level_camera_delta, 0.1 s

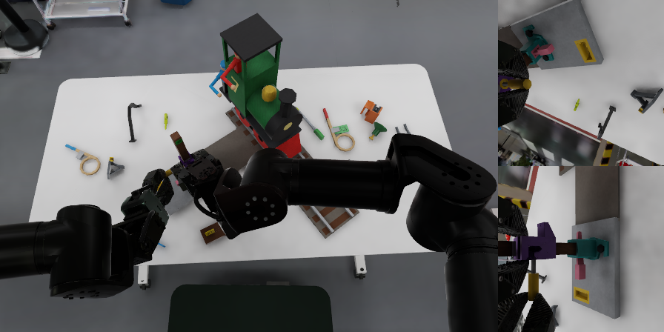R -158 709 314, -40 71 57, -82 0 -57, 28. L -211 722 276, 4 61 79, -39 -72 58, 13. Camera 856, -1 92 39, 100 1 0

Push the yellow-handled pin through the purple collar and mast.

R500500500500500500472 L500500500500500500487
